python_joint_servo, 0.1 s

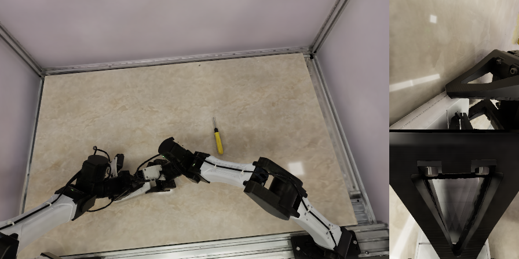R joints 55 142 96 3 -40 -31, 246 150 15, -21 83 -51, 97 24 0, 54. L joints -27 90 32 4 33 -53, 245 169 30, 18 -70 -69, 18 -67 72, 0. Camera 53 -12 896, 39 -2 -92, -9 -100 -2
right.servo_j([0.962, 2.470, 1.680, 0.054, -0.696, -0.537])
right.gripper.move(0.054)
left.servo_j([-0.477, 1.572, 0.553, 0.065, 0.571, -0.930])
left.gripper.move(0.000)

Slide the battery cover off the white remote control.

right.servo_j([0.970, 2.484, 1.723, 0.016, -0.690, -0.522])
right.gripper.move(0.040)
left.servo_j([-0.508, 1.618, 0.576, 0.029, 0.545, -0.943])
